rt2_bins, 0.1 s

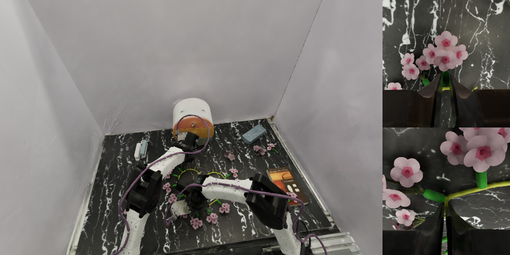R 223 9 14, -4 12 -99, 93 36 0, 5. L 476 70 56, 59 9 -80, 14 -99 -1, 10. Camera -93 58 892, 69 -4 -72, -8 -100 -3

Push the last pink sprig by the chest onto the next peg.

0 128 128 128 128 128 128 255 127 128 125 129 129 128 255
